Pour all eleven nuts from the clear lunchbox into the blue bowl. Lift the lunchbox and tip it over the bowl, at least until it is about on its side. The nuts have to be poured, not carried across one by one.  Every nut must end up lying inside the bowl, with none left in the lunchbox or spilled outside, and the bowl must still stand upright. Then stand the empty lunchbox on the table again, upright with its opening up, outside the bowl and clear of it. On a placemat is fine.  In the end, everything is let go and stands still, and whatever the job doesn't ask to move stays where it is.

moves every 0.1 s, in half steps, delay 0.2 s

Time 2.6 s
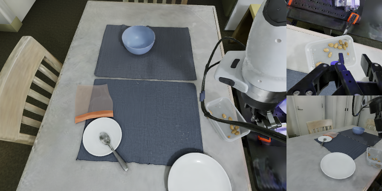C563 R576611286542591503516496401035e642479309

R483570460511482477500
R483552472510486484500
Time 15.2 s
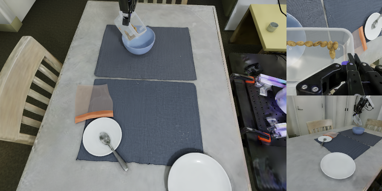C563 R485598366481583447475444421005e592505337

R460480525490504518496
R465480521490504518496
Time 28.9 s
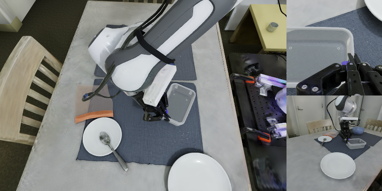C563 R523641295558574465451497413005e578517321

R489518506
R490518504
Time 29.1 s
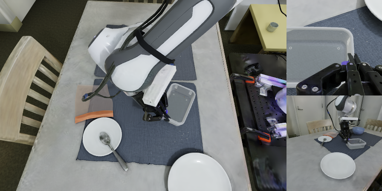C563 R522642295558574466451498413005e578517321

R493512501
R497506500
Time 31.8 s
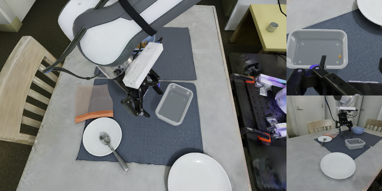C563 R512625301558575468451500413088e578517321

R508472497
R507474499
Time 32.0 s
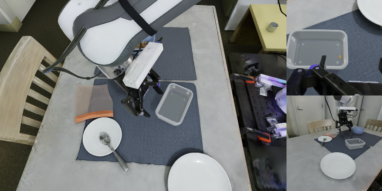C563 R512625301558575468451501413088e578517321

R506476497
R503484497
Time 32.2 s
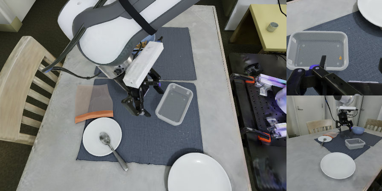C563 R513624301559574468452501412088e578517321

R504492496
R504500496
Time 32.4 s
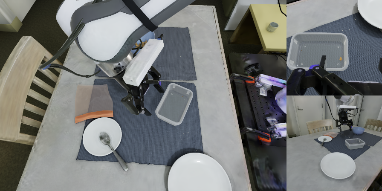C563 R513622301559574468452501412088e579516321

R506504494
R504506496
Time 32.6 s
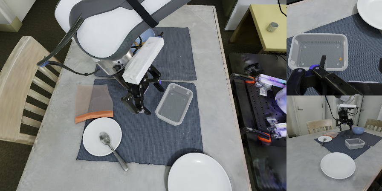C563 R513621301559575468452501412088e579516321

R503504497
hold
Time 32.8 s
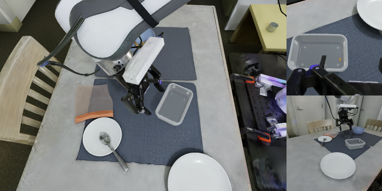C563 R513621301559574468452501412088e579516321

hold
hold
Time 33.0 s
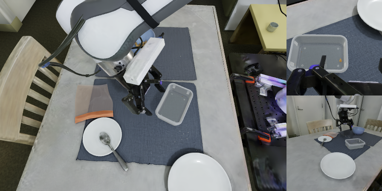C563 R513621300559574468452501412088e579516321

hold
hold
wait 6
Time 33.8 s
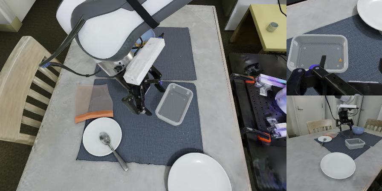C563 R513621301559574468452501412088e579516321

hold
hold
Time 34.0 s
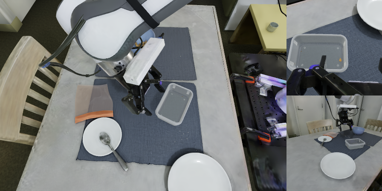C563 R513621301559574468452501412088e579516321

hold
hold
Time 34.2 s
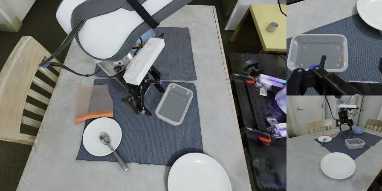C563 R513621301559574468452501412088e579516321

done
